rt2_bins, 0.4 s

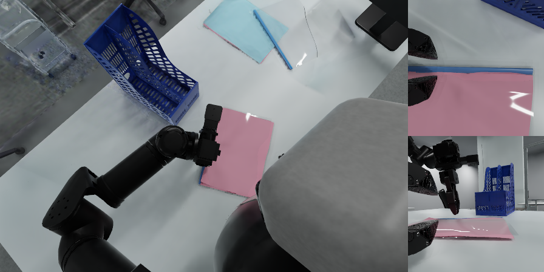R 139 -184 68, 62 79 -5, -3 -4 -100, 41. L 274 49 36, 11 -9 -99, -61 -79 0, 26. Camera 158 112 860, 20 -9 -98, -41 -91 0

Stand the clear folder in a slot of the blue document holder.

0 128 128 128 128 128 128 143 123 129 126 128 128 128 182
